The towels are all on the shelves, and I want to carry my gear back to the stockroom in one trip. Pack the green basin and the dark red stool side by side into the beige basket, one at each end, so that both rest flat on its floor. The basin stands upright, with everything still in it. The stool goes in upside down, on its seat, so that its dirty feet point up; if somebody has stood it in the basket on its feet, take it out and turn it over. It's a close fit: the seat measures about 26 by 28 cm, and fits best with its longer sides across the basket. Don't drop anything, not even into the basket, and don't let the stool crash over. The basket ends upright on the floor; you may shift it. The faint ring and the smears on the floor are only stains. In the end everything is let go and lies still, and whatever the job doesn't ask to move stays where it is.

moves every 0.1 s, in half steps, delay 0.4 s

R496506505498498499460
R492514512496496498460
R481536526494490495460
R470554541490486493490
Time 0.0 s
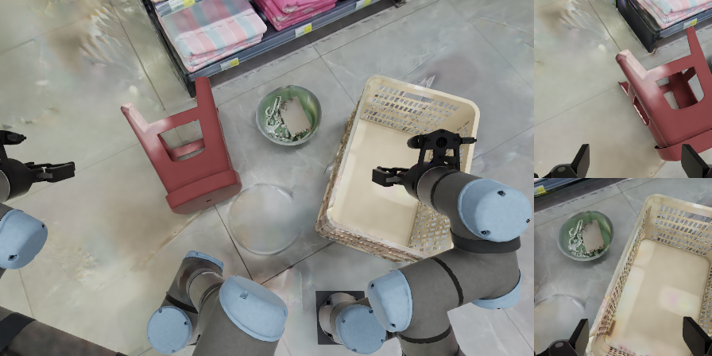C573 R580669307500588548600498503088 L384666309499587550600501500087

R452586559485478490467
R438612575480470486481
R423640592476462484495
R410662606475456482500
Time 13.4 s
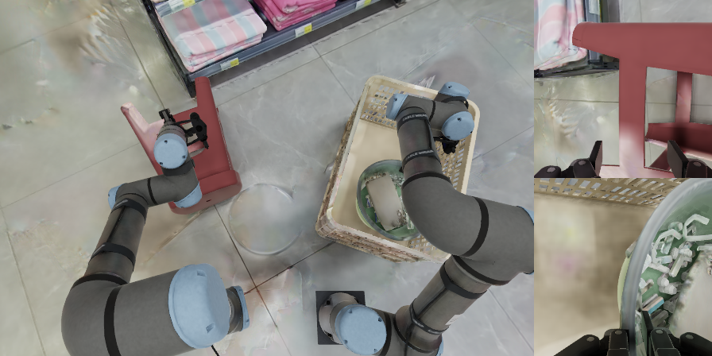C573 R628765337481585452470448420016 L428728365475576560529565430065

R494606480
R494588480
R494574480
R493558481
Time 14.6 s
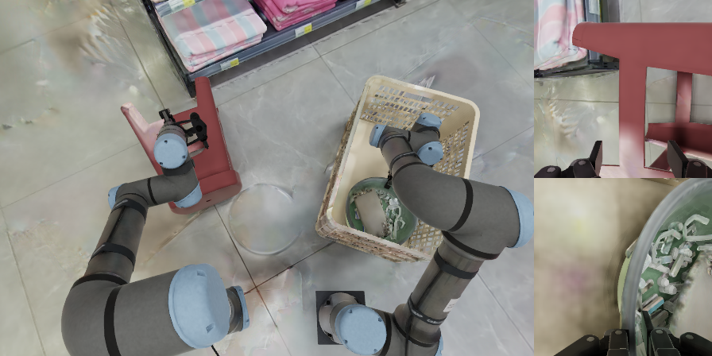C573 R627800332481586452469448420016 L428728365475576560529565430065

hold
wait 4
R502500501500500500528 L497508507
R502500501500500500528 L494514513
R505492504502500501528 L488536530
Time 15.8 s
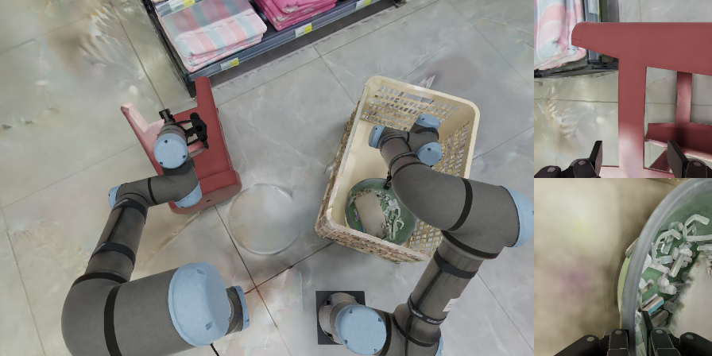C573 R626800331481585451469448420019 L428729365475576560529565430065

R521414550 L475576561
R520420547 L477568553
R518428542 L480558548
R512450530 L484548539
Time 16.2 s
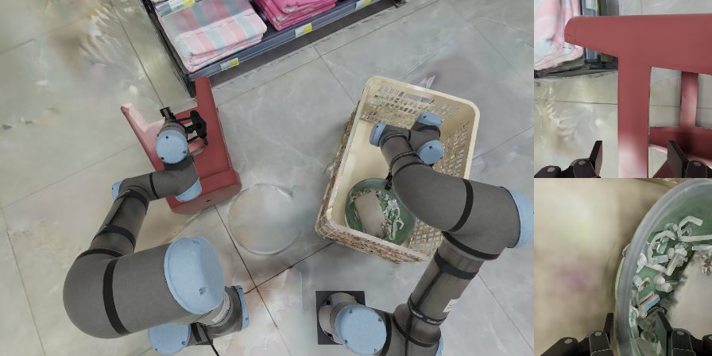C573 R627797333482585451469448420044 L426737371475576560529565430065

R508466520 L485538531
R506480512 L490526522
R505488509 L493516514
R504492506 L496510509
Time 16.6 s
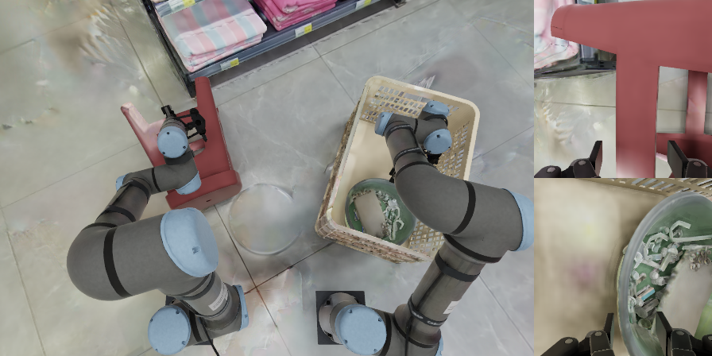C573 R629789338482585451469448420043 L423745378475576560529565430065

R504494506 L497504505
R503496504
hold
hold
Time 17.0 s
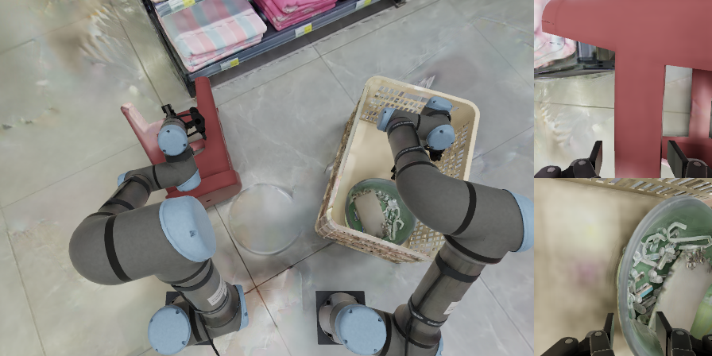C573 R629786339482585451469448420043 L422749381475576560529565430065

hold
hold
hold
hold
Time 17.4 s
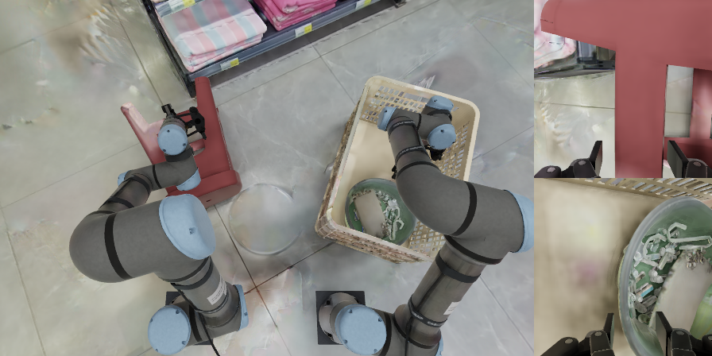C573 R630785340482586452469448420043 L421749381475576560529565430065

hold
R494494499497502501500 L501500498500500500460
R490486502 L501498498500500500460
R474464508494506504500 L501498498500500500460
R459444516491508505500
R438412524488512507500 L501492498500502500460
R420386528483514508500 L500484500500502500460
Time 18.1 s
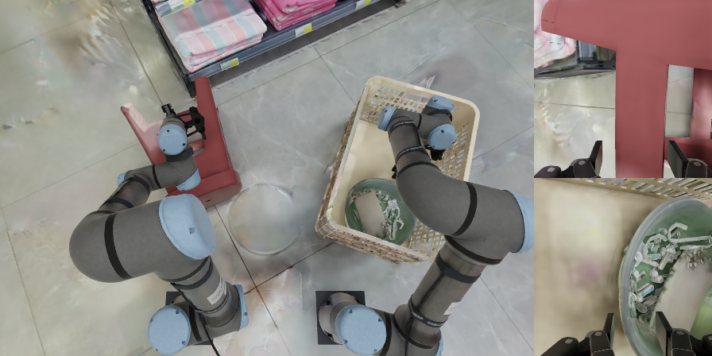C573 R630785340482586452469449420043 L421749382475576560529565430065

R400356532480518510500 L508464497498504499460
R385334536477522511500 L513448495498508499460
R371320538475524510500 L539434483496518498490
R361312540473524509500 L562426472496528500490
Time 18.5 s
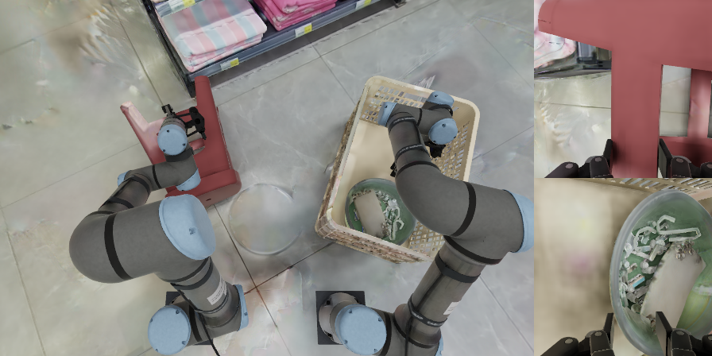C573 R626779341479584450468445423043 L422749381475576560529565430045

R351312542472524511500 L595432454494544499490
R344314543472522511500 L625444437492556498490
R331328544472518513500 L647458424492568498490
R317342546472516518500 L663468413492576498490
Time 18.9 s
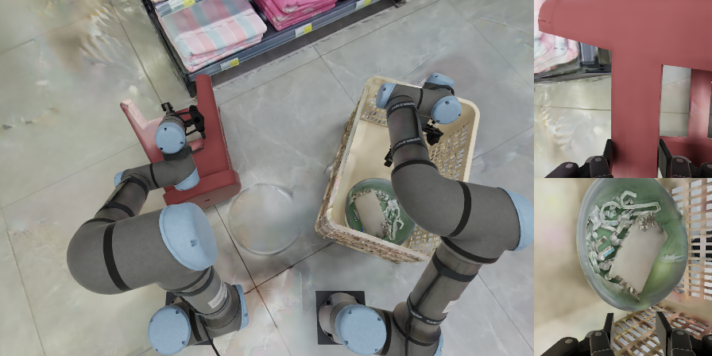C573 R613761345471578444464437431043 L423744380478577560527564428045

R301380547468510520500 L674478403494580499490
R286410549466508526500 L679486397496584500490
R275450550462506529500 L682490392500584500490
R268482551460506532500 L681494389503586499490
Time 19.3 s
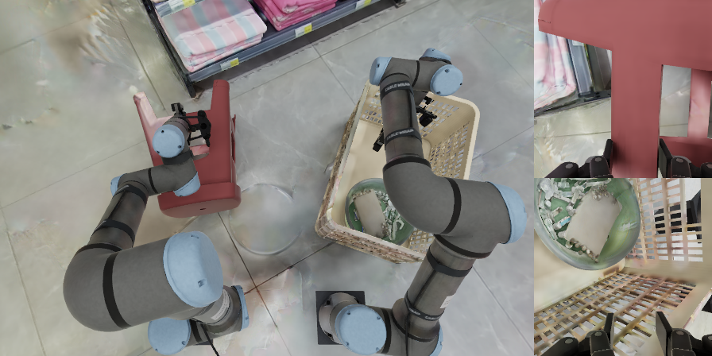C573 R595739350462570439462428442043 L437737374491579561511561422045

R266514550459508531500 L678496387504584497490
R267536549458510533500 L670498388506580496490
R280550544459512531500 L654498396506572496490
R294558542459514529500 L637498403507566494490
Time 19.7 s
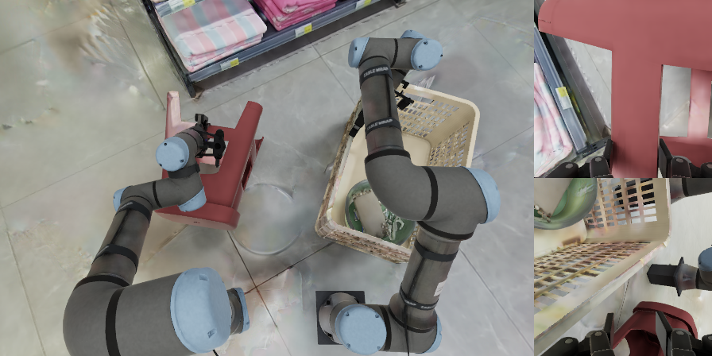C573 R570727356453556432467417454043 L457735362511580558484559421045

R324558536466516526500 L615498417507554494490
R350554531470516521500 L595498430506546496490
R387544524477514516500 L570498447504534495490
R416536518483512512500 L552498460504526497490
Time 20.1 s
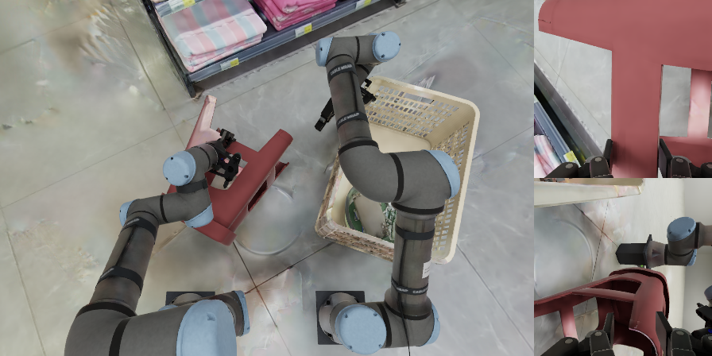C573 R543730362444537426478407470043 L478735349531579553460561432045

R446524512488508506500 L533498473503516499490
R466516506494504504500 L520500485503510499490
R481510502 L511500492
R488506501 L506500496
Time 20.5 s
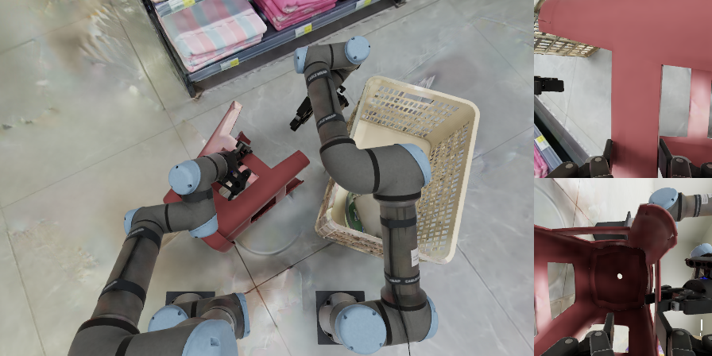C573 R525736366437522426486402483043 L490734340543577547449564442045

R493504501 L504498500
R496502500
hold
hold
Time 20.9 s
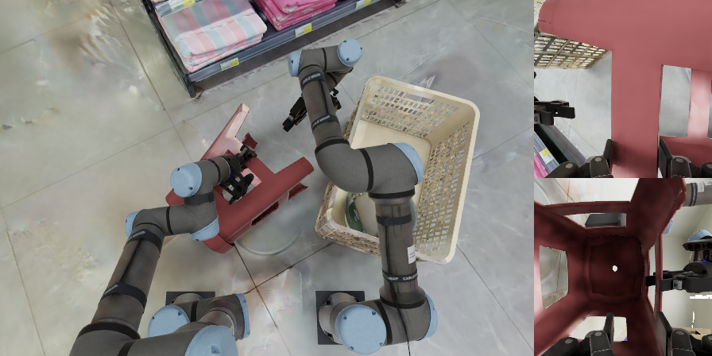C573 R520738367434518427487402487043 L492734337545577546446564446045

hold
hold
hold
L497508501
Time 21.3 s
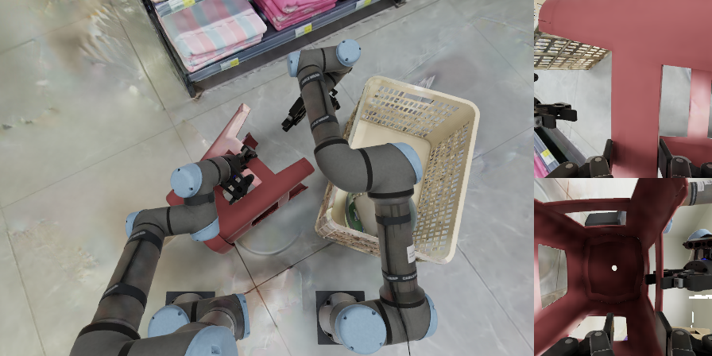C573 R519738367434518427488402487043 L493734337546576546446565446045

L497518501
L497540501
L496562498499500502490
L496572498
L496576498
L497566496
L497556496
L497538496
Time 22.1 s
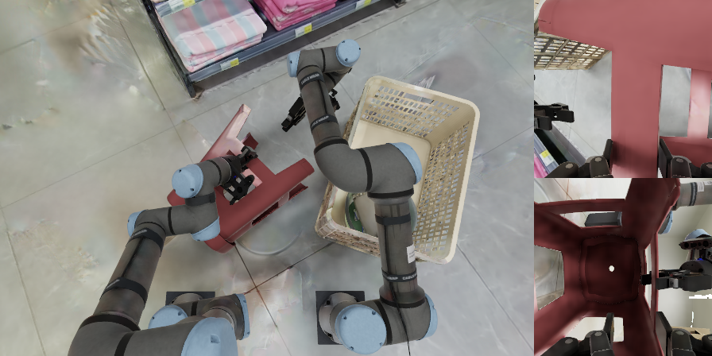C573 R519739367434518427488402487043 L493738338546576546446565447045

L499526497
L499516497
L499510497
L499506497
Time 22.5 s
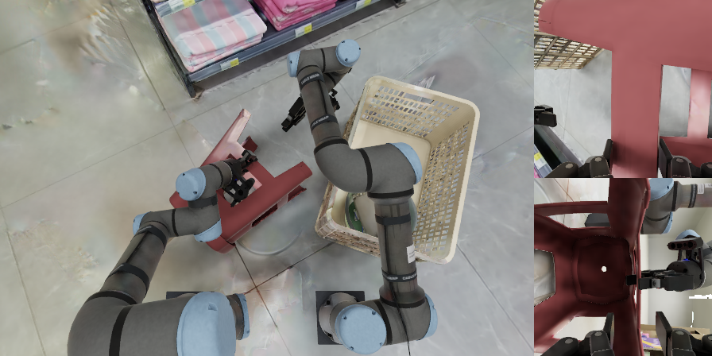C573 R519739367434518427488402487043 L493745338545576546445564447045

L499504497
L499504497
hold
hold
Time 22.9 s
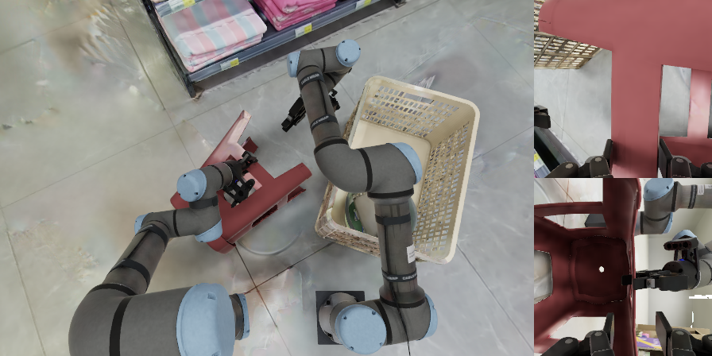C573 R519739367434518427488402487043 L493747338545577546445564447045

hold
hold
hold
hold
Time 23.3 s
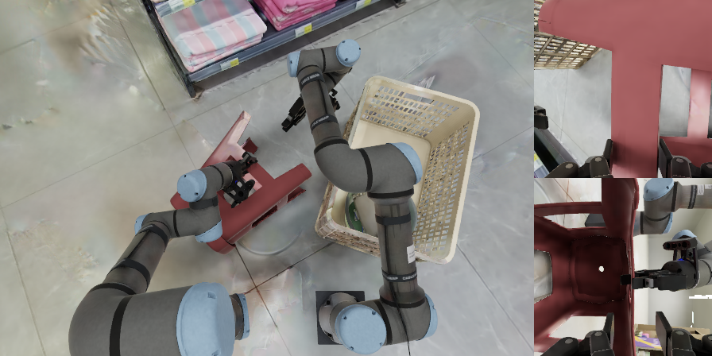C573 R519738367434518427488402487043 L493748337545577546445564446045

R496502498 L500500500500498500521
R494502495 L500500500500498500521
R485504484 L497494496500498500521
R476506475 L494488493500500500521
R460510459 L487476485500500500518
R449514445 L481466480
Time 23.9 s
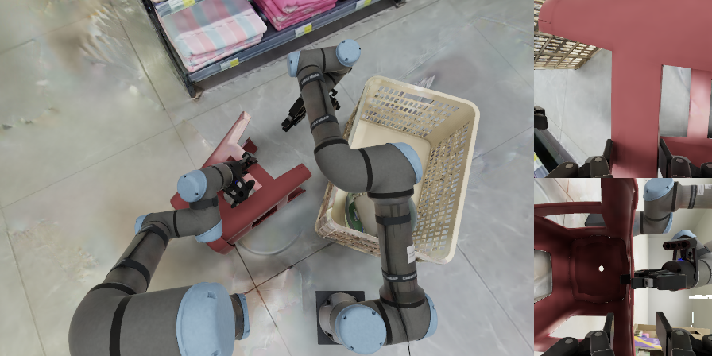C573 R519739367434518427488402487043 L493748337545577546445564446045

R434518429 L470450470
R426520418 L463438462
R416522407500502500500 L451416450
R410524400 L442400439
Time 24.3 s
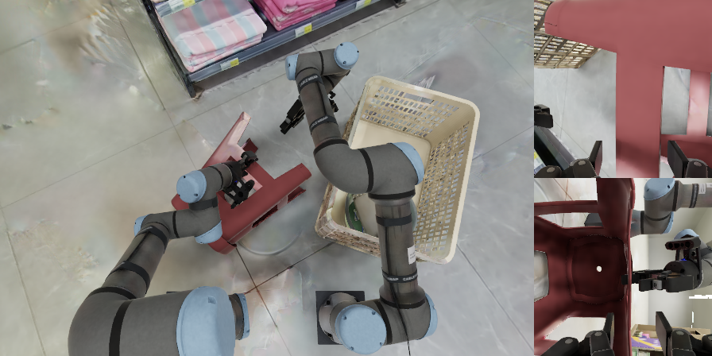C573 R517739364434518427488402487043 L492747337545577546445564446066

R405526393 L424388437499498502500
R401526391 L408382437502494505500
R409524397 L370386456504482515500
R416522407 L337388476507470523500
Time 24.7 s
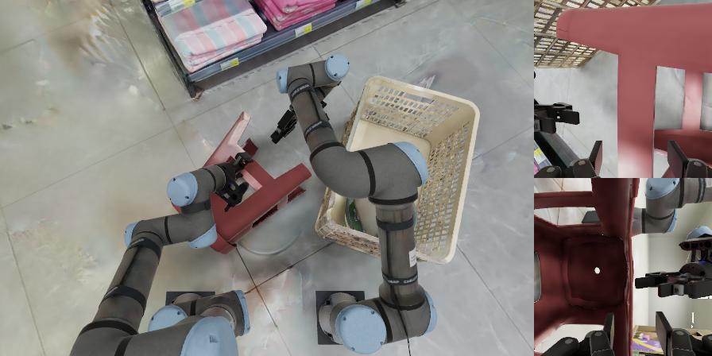C573 R508741355434518427488402487043 L487739333545577546445564446066

R429518420 L317402493507462528500
R440516431 L307414506507456532500
R452512446 L324430512506458529500
R462510458 L341442513506462525500
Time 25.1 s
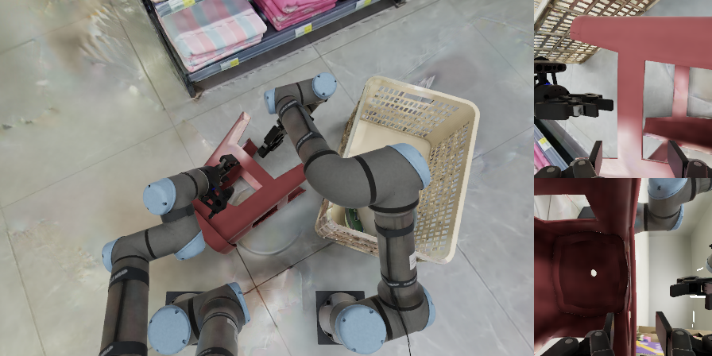C573 R497745343434518427487402487043 L476726326541578548446563445066

R473506472 L378456511504470520500
R484504483 L407466509502478514500
R489502490 L440478505502486510500
R494502495 L465486503502492505500
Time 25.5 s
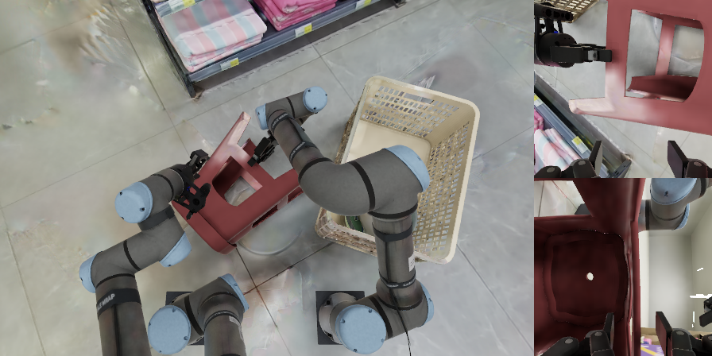C573 R490746334434518427487402487043 L455715326523580555448558437066

R496500498 L481492502
L490496502
L496496500
L497498501
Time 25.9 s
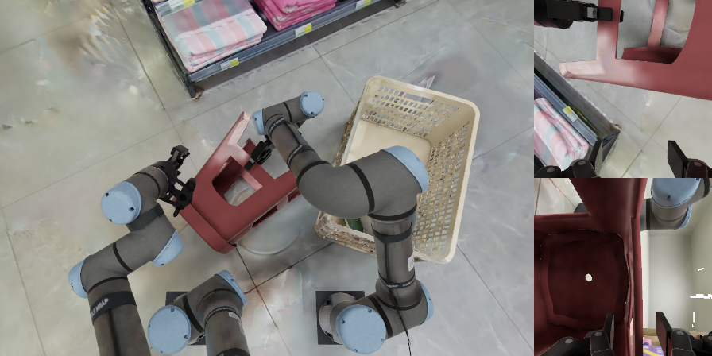C573 R488747332434518427487402487043 L442711327512581558451556433066

hold
hold
hold
R500500500500500500460
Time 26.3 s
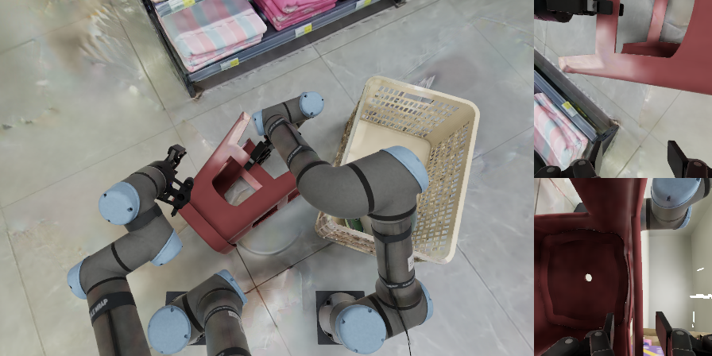C573 R487747332434518427487402487043 L441711327510580559451556433066

R500500500500500500460
R500500500500500500460
hold
R500492500500500500468
R500484500500500500483
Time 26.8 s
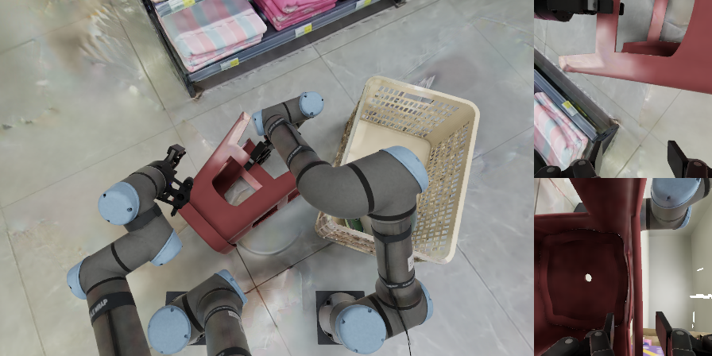C573 R487747332434518427487402487043 L441710327510580559451556433066

R502460501501498498490
R504438502504496497490
R511412501509488491490
R519392502516482485490
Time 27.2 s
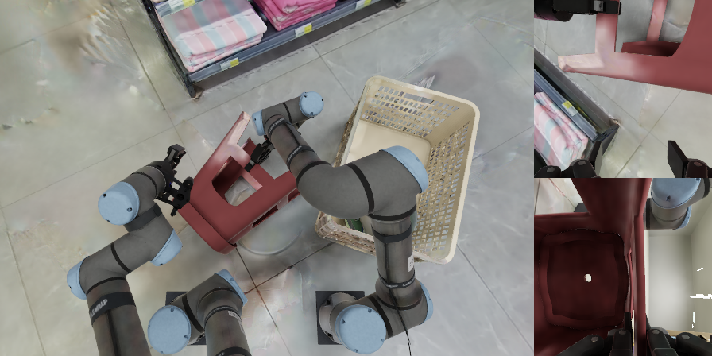C573 R487747332434518427487402487011 L441710327510580559451556433066

R530378501526474477490
R539368503536466471490
R545366504545462466490
R551366504553460463490
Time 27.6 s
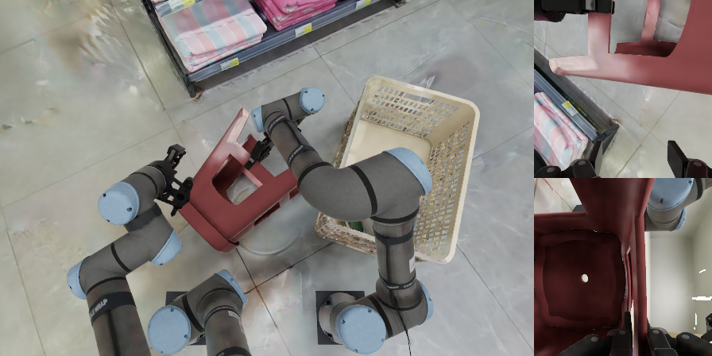C573 R488741332435520426486402486011 L441710327510580559451556433066

R555370506560462462490
R558372508563462461490
R559376510565462465490
R561378511569462466490
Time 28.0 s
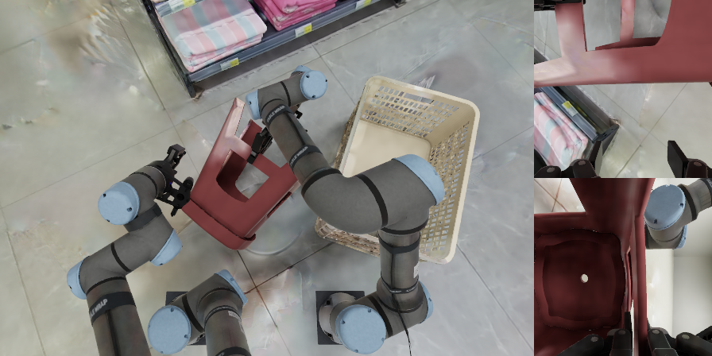C573 R492726332448536422479407471011 L441710327510580559451556433066

R564378515569462471490
R566378516570462474490
R570376520571462476490
R574376522572460479490
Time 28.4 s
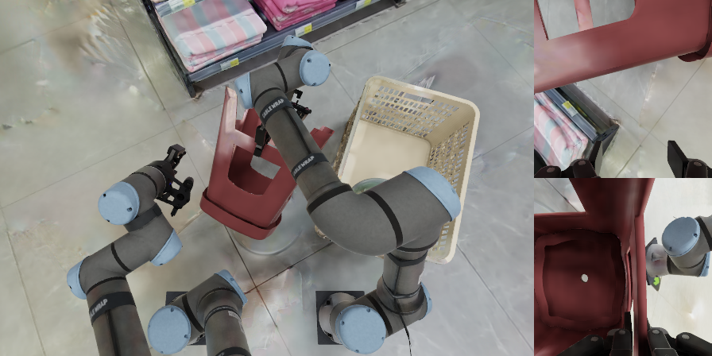C573 R498711332469562428472421445011 L441710327510580559451556433066

R579374524570460482490
R585372527570460487490
R599368529569460491490
R610366530566462491490
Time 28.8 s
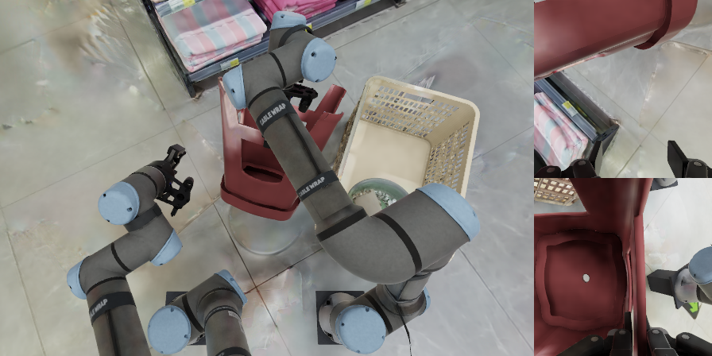C573 R506696334488583445475444421011 L441710327510580559451556433066

R635372529561468493490
R654376526558474494490
R680392521551486495490
R701408516544496496490
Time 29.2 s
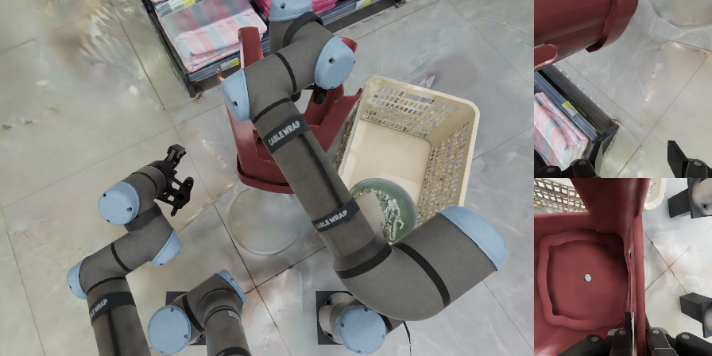C573 R516681337500595470487471405011 L441710327510580559451556433066

R716432507533508496490
R725452501526516497490
R730472496519522498490
R732488493514526498490
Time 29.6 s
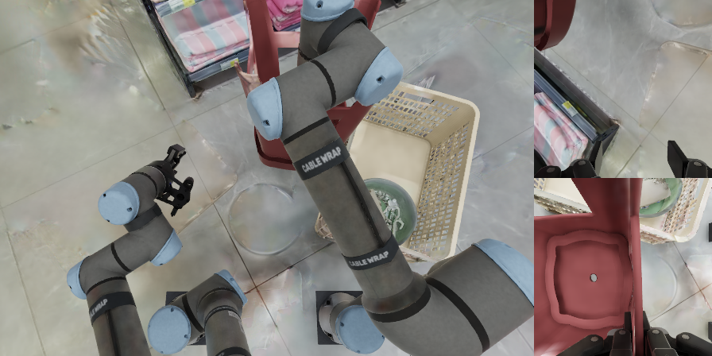C573 R534667340505600494498494400011 L441710327510580559451556433066

R733500489512528499490
R732508486510530498490
R729514485510530498490
R725518483510530498490
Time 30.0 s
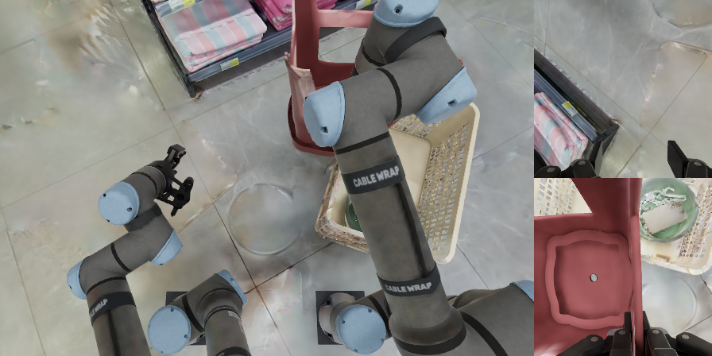C573 R560660341506600506493506400011 L441710327510580559451556433066

R709520484510526498490
R694520483508524497490
R664518485508520497490
R639518486506518496490
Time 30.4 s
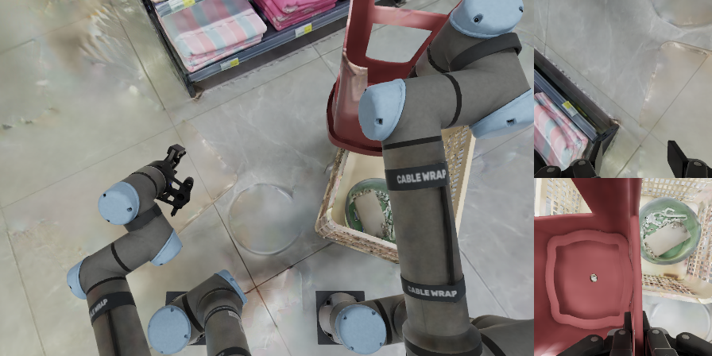C573 R587661339507599509481510402011 L441710327510580559451556433066

R604516490504512497490
R579512493504510497490
R551508495503506499490
R532506498
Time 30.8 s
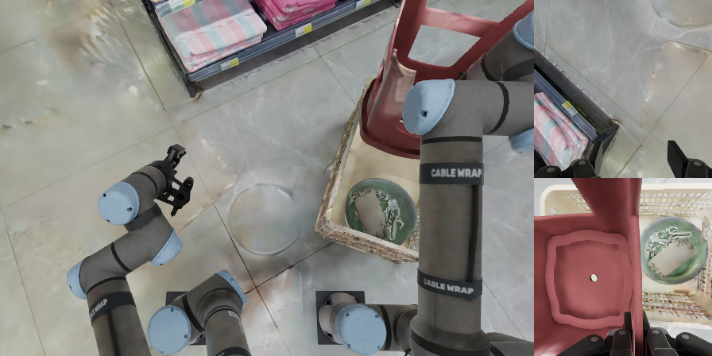C573 R610663337509599512471514405011 L441710327510580559451556433066

R518504500
R511502501
R506502501
R504502502
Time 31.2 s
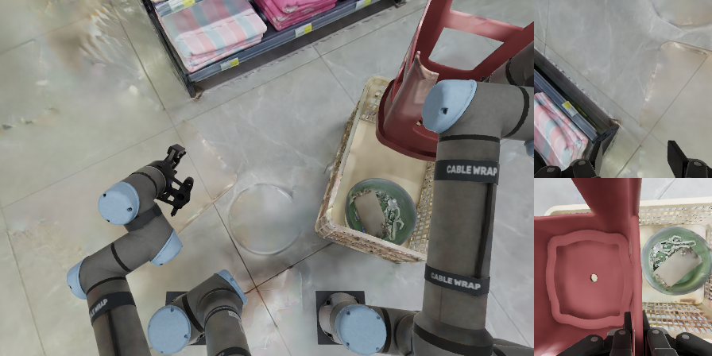C573 R621664336510599512467515407011 L441710327510580559451556433066

hold
hold
hold
hold
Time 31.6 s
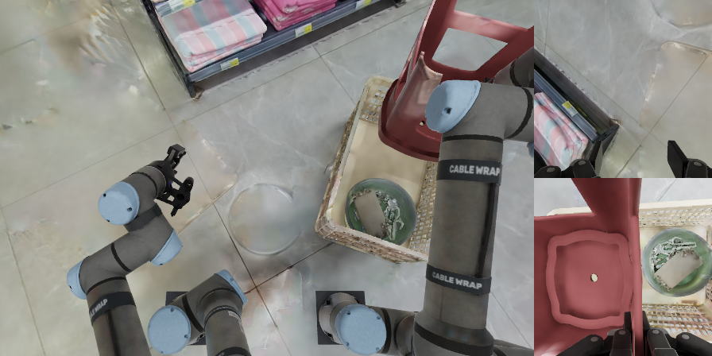C573 R622664336510599513466516407011 L441710327510580559451556433066

hold
R500506500
R499514502
R500536504
R501556507
R501586512
R500610513
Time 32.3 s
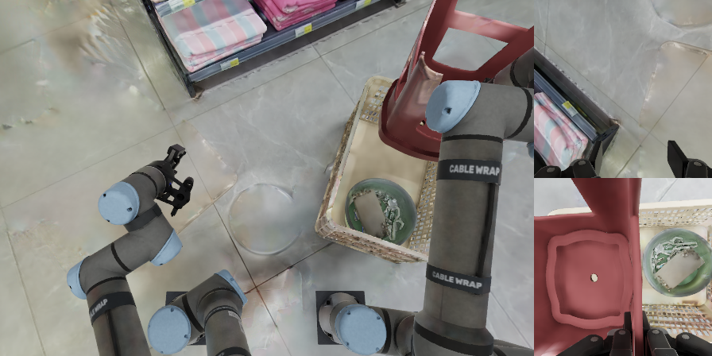C573 R622665336510599513466516407011 L441710327510580559451556433066

R502632514
R502650514
R503660512
R505666513
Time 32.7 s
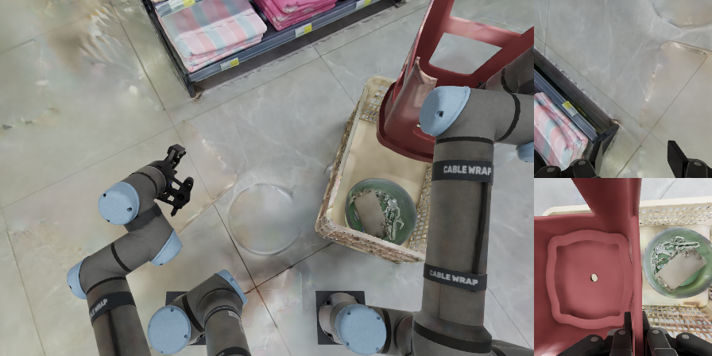C573 R623671337510599513466516407011 L441710327510580559451556433066

R506668512
R506668512
R505660509
R504652506
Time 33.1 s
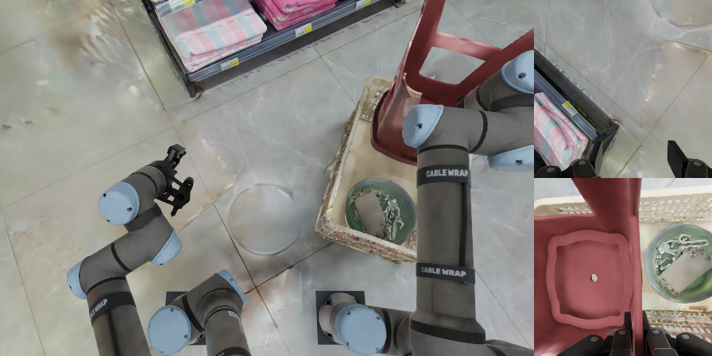C573 R623688339510599513466516407011 L441710327510580559451556433066

R502640501
R501628498
R499616497
R500608496
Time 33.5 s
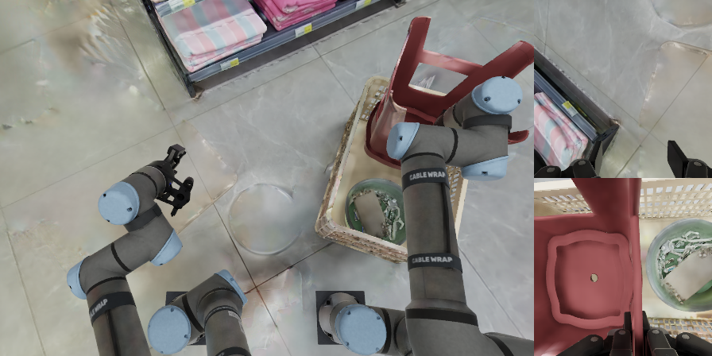C573 R623708341510599513466516407011 L441710327510580559451556433066

R498598495
R498590495
R498580495
R498574495
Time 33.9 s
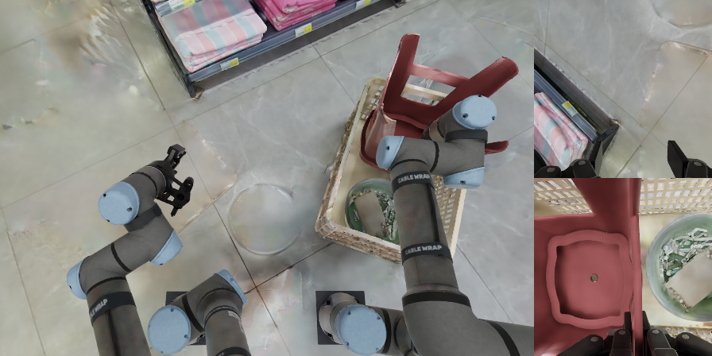C573 R624724341510599513466516407011 L441710327510580559451556433066

R498566495
R497562496
R497556496
R497552496
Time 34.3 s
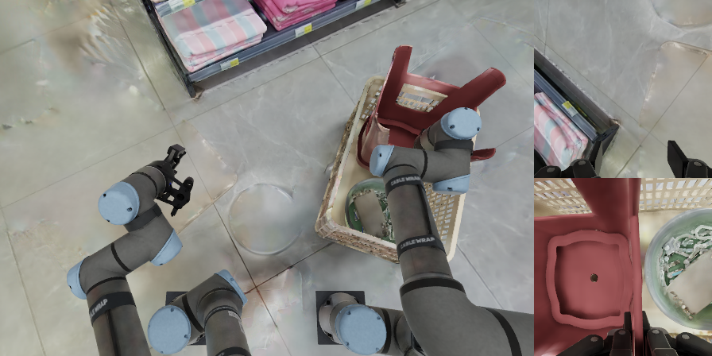C573 R624735340510599513466516407011 L441710327510580559451556433066

R497544496
R497538496
R499526497
R498516499
